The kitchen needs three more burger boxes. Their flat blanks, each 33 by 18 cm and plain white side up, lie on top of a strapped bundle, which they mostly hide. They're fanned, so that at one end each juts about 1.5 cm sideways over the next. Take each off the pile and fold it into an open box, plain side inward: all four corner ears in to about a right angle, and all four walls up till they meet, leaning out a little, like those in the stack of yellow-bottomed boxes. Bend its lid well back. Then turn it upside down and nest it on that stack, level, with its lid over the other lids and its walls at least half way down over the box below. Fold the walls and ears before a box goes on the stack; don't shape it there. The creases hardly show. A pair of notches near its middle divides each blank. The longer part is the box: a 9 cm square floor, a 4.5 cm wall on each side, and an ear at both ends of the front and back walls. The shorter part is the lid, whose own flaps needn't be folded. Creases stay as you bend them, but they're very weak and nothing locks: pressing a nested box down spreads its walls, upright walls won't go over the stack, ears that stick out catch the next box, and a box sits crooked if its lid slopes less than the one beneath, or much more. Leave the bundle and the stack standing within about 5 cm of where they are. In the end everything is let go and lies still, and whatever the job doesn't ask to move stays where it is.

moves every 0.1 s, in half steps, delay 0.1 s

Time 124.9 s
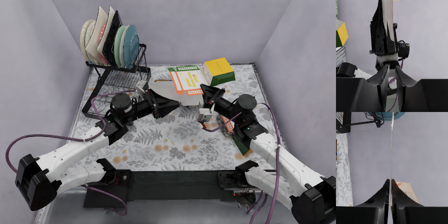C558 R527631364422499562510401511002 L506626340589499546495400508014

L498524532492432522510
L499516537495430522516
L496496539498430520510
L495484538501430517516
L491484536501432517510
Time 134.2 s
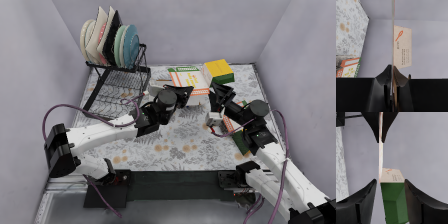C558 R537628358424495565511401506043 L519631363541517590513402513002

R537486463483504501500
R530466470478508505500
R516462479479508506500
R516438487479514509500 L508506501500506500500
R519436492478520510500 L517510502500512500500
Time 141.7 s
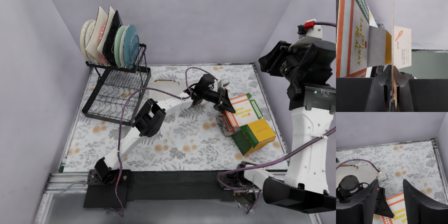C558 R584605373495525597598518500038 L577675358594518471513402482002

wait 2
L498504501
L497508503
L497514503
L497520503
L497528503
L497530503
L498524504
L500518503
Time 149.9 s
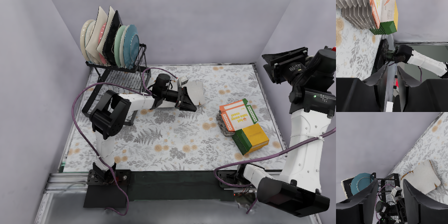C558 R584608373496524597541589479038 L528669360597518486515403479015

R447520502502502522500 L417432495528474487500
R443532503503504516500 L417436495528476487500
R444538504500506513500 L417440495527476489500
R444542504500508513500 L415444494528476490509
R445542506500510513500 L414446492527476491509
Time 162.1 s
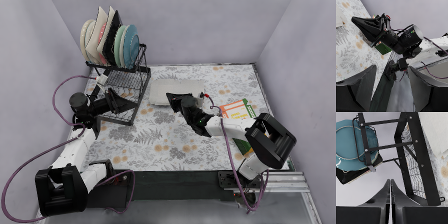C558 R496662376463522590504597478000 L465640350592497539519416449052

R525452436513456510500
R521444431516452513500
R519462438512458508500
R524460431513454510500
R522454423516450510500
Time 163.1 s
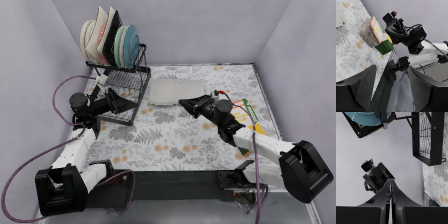C558 R510650359428508569499599488000 L465640350592497539519416449052

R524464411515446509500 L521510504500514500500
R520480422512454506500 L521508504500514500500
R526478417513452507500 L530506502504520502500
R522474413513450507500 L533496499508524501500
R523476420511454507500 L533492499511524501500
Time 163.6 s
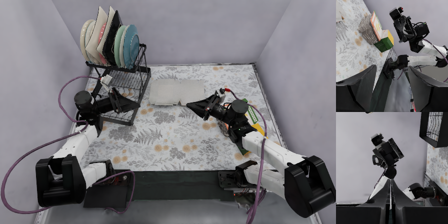C558 R516645350415500553497600495000 L467645352594499535516413454052

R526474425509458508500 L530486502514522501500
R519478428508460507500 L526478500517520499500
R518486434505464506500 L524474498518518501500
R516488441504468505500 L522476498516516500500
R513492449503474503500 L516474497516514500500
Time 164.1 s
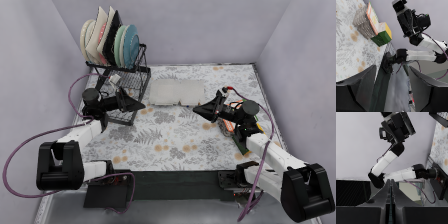C558 R521641342407494537493600499000 L471648353597499525511412453052

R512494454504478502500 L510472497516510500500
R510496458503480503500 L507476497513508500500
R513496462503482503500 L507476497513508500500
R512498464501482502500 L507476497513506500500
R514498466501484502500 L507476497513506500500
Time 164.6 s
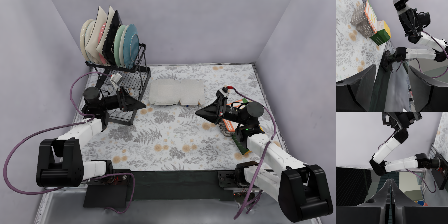C558 R523638337404491527491600502000 L472647353597499523510413451052

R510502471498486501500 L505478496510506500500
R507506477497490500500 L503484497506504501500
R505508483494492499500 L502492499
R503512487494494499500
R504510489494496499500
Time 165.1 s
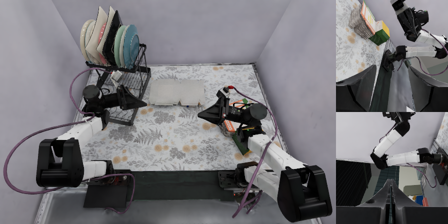C558 R524637334403490522490599503000 L473644352598497520509416446052

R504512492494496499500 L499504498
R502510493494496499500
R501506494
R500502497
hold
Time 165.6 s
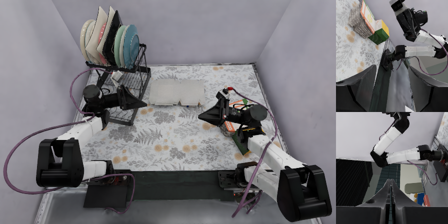C558 R524638333403490520490600501000 L473644352598498519508415447052

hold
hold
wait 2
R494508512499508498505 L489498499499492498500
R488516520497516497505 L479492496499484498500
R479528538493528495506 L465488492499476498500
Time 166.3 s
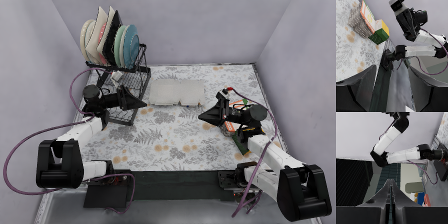C558 R524639333403490520490600501000 L473644351598498520509416446052

R473536550489540493506 L458490493496470498500
R465546559488548492507 L458498496492468499500
R464552570487554487506 L462504500487470497500
R466558579486560486506 L474514506486478499500
R468558585487562484500 L483520511485484497500
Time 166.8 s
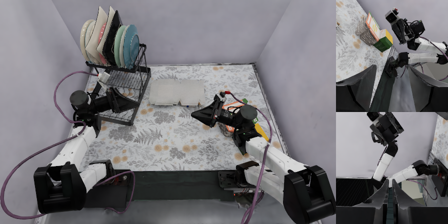C558 R518644340408495539493600495004 L466638348594496534517419443052

R471560588487564484500 L492524512485490497500
R474560588487564484500 L494524512487492497500
R477554586490566485500 L493522511490494498500
R480544586493566485500 L493520511490494498500
R480532586496566488506 L495516509493494498500
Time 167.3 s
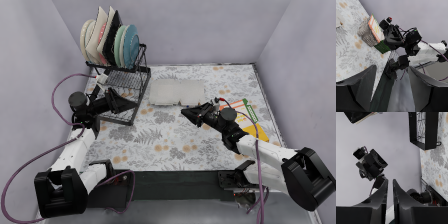C558 R510658351424511565500599484006 L465639349593497537519417447052

R479514589500564490506 L498508507496496498500
R476498591503564495507 L500502503
R476490589504564499500
R475490584503562500500
R478490574503558500500
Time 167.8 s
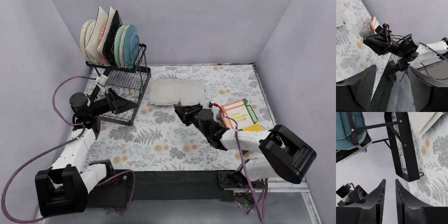C558 R504671363451525584507597475014 L465641350592498540519415450052

R485482561504548502500
R489488550503542500505
R491494540500536500505
R488498533499532498500
R486496527499526498500
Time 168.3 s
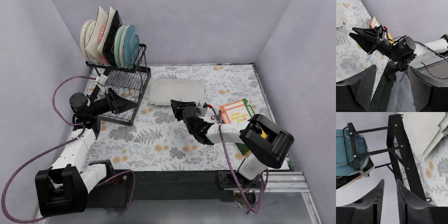C558 R500673373473526593502596474018 L465640350592497540519416450052

R489492519499520498500
R490492516500518497500
R489492514500516497500
R484494515500516497500
R481496515499516498500
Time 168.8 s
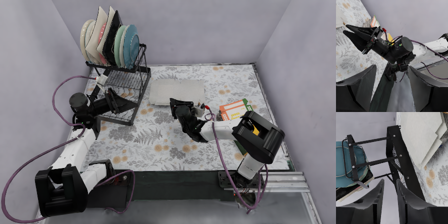C558 R499675376483528595500596472018 L465640350592497540519416450052

R484492513500514497500
R488490507500510497500
R491486502502506499500
R491486502
R490482500
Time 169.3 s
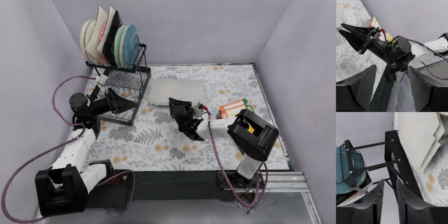C558 R498677378488529595500596471018 L465640350592497540519416450052

R490482500
R490484500
R493490501
R498496501
hold
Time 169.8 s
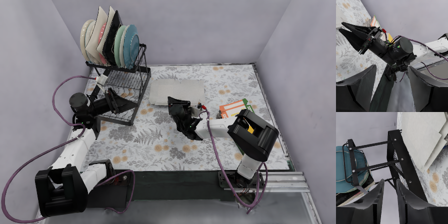C558 R497675378489528595499596472018 L465640350592497540519416450052

hold
hold
hold
R486516501
R473534501
R457554504
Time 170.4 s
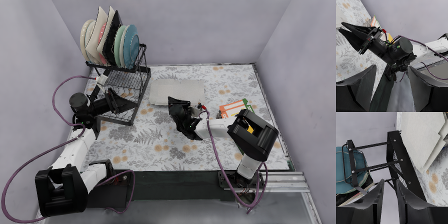C558 R497676378490529595500596471018 L465640350592497540519416450052

R447564504
R453544505505502506500
R456536510506504508500
R460528511508504509500
R466524512507504512500
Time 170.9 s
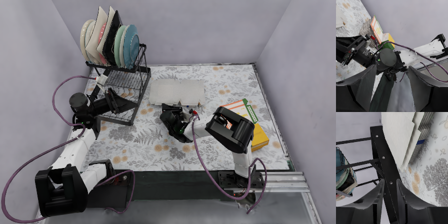C558 R488690378490531594504595469018 L465640350592497540519416450052

R476528512506502511500
R483524511505502509500
R484516513506502508500
R487506513506502508500
R490502513506502508500
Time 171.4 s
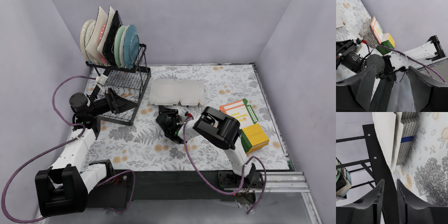C558 R484698380491531595503595469018 L465640350592497540519416450052

R493500513505500506500
R494500515505500506500
R497500515505500506500
R499500518
R498500520
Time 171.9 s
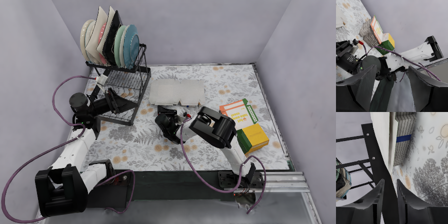C558 R482700381491530595501596470018 L465640350592497540519416450052

R498496517
R500494516
R503494513
R504496512
R503496510
R503496510
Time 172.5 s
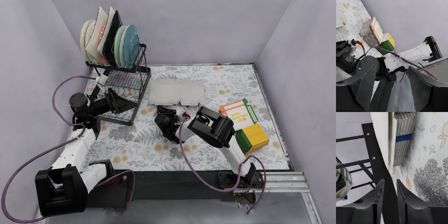C558 R481700382490529595500596471018 L465640350592497540519416450052

R502498509
R501500504
hold
R496502498
hold
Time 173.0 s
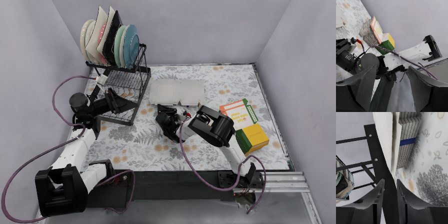C558 R482699384490527596499596472018 L465640350592497540519416450052

hold
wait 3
R500506500
R498512501
R499514508
R499512514501500502500
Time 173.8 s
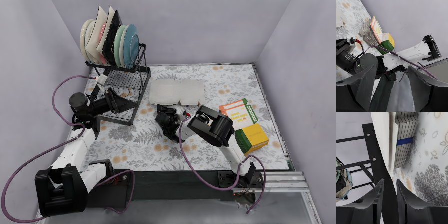C558 R482701384490528595500596472018 L465640350592497540519416450052

R498502523
R498494530
R498492530
R497492528
R497494518
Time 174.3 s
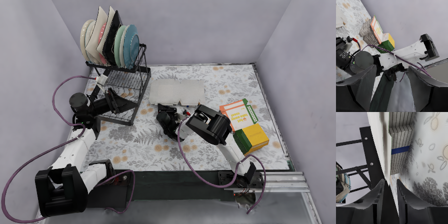C558 R482703387490528595500596472018 L465640350592497540519416450052

R498496510
R497490505
R498484504
R498476507
R499468508
R499462511
R500456513
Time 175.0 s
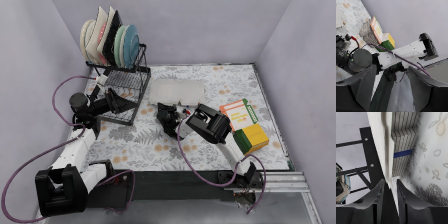C558 R482703389489528595500596472018 L465640350592497540519416450052

R500452513
R499446511
R498446510
R495448509504500505500
R495454507504500505500
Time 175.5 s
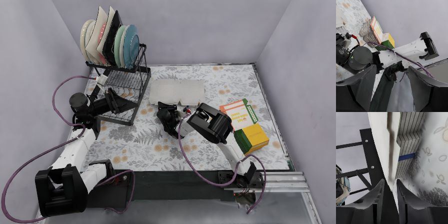C558 R482702390490529595501596471018 L465640350592497540519416450052

R497458505
R497458505
R497460505
R497462505
R498470504
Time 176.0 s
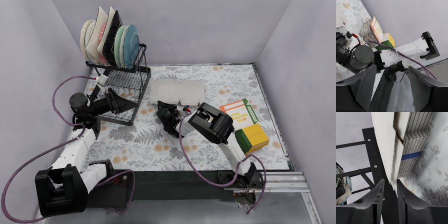C558 R482699390489529595500596471018 L465640350592497540519416450052

R500486503
hold
R502508499
R502508499
R502508499
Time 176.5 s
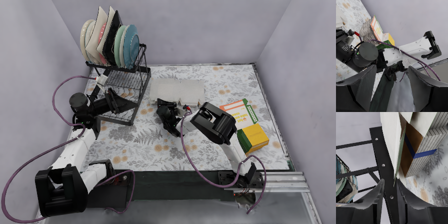C558 R482696391489527596498596473018 L465640350592497540519416450052

R500506500
R502508499
R502508499
R500506500
R502506499
R500506500
R500512497
R500516497
R501522494500500500495
R499530493500500500495
R500536490500500500494
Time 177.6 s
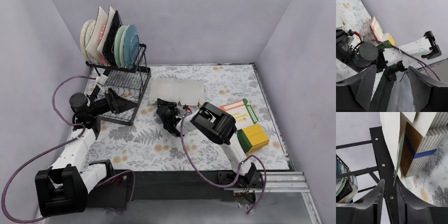C558 R482696391489527596498596473016 L465640350592497540519416450052

R500542487
R499540483
R501538482
R505534483
R505534483
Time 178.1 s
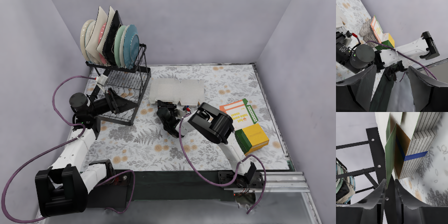C558 R482699391489527596498596473013 L465640350592497540519416450052

R505532483
R506532482
R506530482
R506528482
R505528475
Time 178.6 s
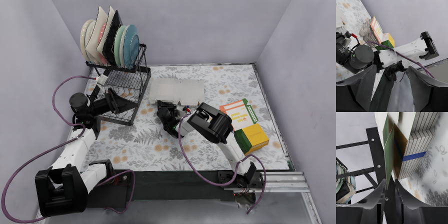C558 R482699391489526596497596473013 L465640350592497540519416450052

R505526468
R506518459
R506508459497502500500
R512490467496504501500
R514468476494504502500
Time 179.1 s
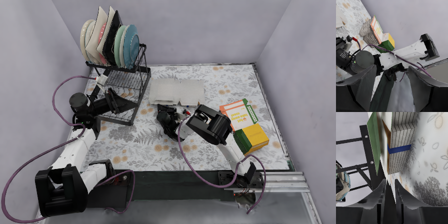C558 R482703386488528595501596471013 L465640350592497540519416450052

R517452489493504503505
R517444496494504505505
R518462503493504503500
R518486506490502500500
R518502509489502499500
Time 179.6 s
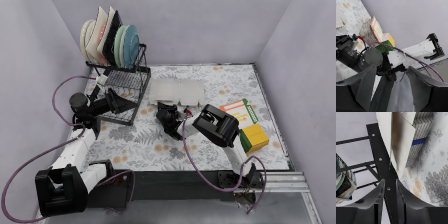C558 R482696385488530595499595469016 L465640350592497540519416450052

R516500510491502502500
R511490514495502504500
R505484516497500505500
R503480516497500505500
R501478514498500507500
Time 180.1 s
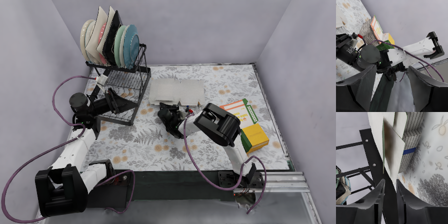C558 R485699386490535593501594465016 L465640350592497540519416450052

R498476510499500508500
R493472508502500509500
R493470508502500509500
R493470508502502509500
R495472507502502509500
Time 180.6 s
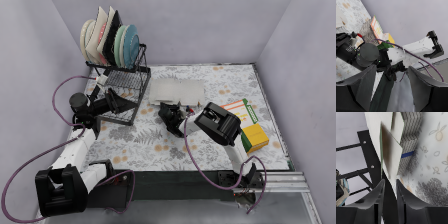C558 R486700387490537592502593463016 L465640350592497540519416450052

R495474507502502506500
R498486504
hold
R503506500
R504508499
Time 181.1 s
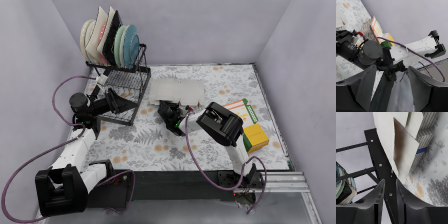C558 R485696388489535593498593464016 L465640350592497540519416450052

R502506499
R502506499
R502506499
R502504499
R502504499
R502504499
R502504499
R501508504
R500510510
R499514518
R498516523
R494518521
R493526516
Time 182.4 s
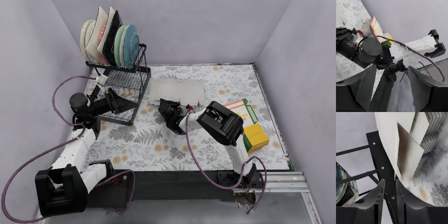C558 R486695390490535593496594465016 L465640350592497540519416450052

R493530513
R493530516
R492528519
R492526522
R491522515
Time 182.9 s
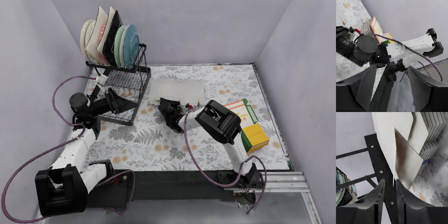C558 R486697393490536593497593464016 L465640350592497540519416450052

R492518509
R493516503
R493514503
R493514503
R494514502
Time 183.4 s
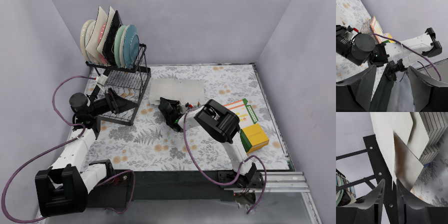C558 R485698394490536593497593464017 L465640350592497540519416450052

R496508501
hold
R498496501
hold
hold
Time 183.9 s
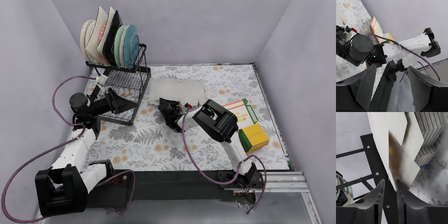C558 R485700394489536593499593464017 L465641350592497540519416450052

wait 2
R500498503500500500496
R499498506
R500500510500500500494
R501504514
R501510514
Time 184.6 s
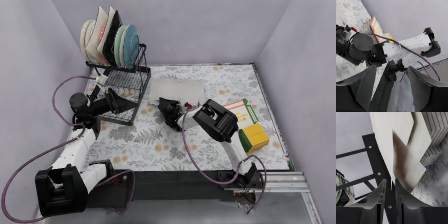C558 R484699396489535593498594465012 L465641350592497540519416450052

R500512516
R499512511
R498508507
R500506503
R500504500
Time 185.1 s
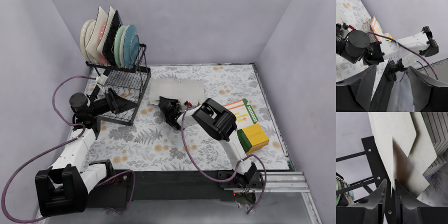C558 R484700398489535593498593464011 L465641350592497540519416450052

R499504498500500500495
R500504500500500500495
R500504500500500500495
hold
hold
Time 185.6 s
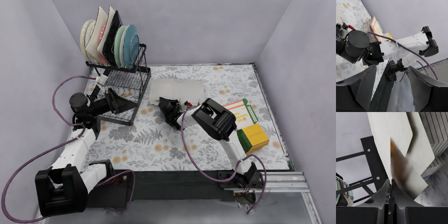C558 R484700398489535593498593464002 L465641350592497540519416450052

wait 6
R500486500502500499500
R501474502506500498500
R502450506512500498500
R503426507514500499500
R506400513518500501500
R509372518520502502500
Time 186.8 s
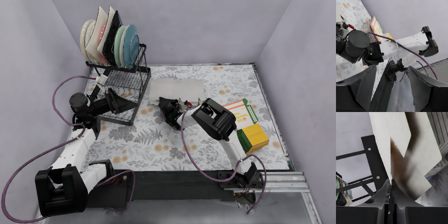C558 R484699398489534593501594466002 L465641350592497540519416450052

R508378517519502505500
R510372512517502505500
R513374507514502504500
R514396501510502502500
R520388489510498502500
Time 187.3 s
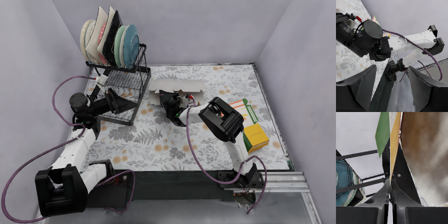C558 R485685401488527596500596473002 L465641350592497540519416450052

R525390477508494501500
R524414476506494501500
R532430456503484500500
R537448441502476499500
R544464424503464497500
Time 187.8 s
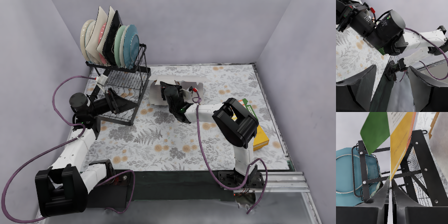C558 R488668399484520597497598479002 L465641350592497540519416450052

R541452418508454504500
R536438414513448510500
R529434412516444513500
R525434407519440513500
R522436403519438513500
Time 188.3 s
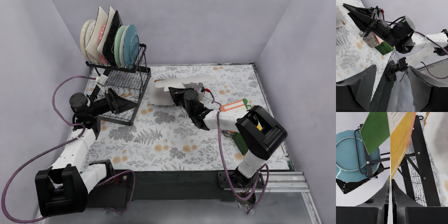C558 R498663386462519591502598480002 L465641350592497540519416450052

R522440400517438512500
R522442397517436512500
R521444393517436512500
R522448390517434512500
R522454387516434510500
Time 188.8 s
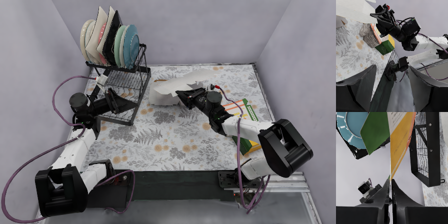C558 R506654374436510576500599487002 L465641350592497540519416450052

R522454384516434510500
R524456383516434510500 L510506502500508500500
R526458379516432510500 L522510505500514500500
R527462381515434509500 L533514509500522500500
R528468385512436508500 L539508507504526502500
